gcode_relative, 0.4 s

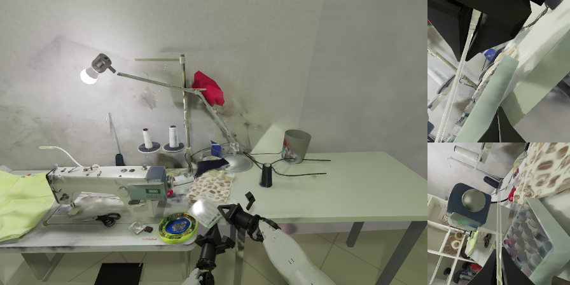R 782 29 127, 67 73 -12, 24 -37 -90, 4. L 755 54 60, 96 -21 18, -1 -66 -75, 0. Base. Head 0 27. Camera 148 59 742, 89 0 -45, -1 -100 0

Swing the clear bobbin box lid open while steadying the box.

T1 G91 G1 X0.2 Y0.2 Z0.2 A0.0 B0.0 C0.0 S0.0
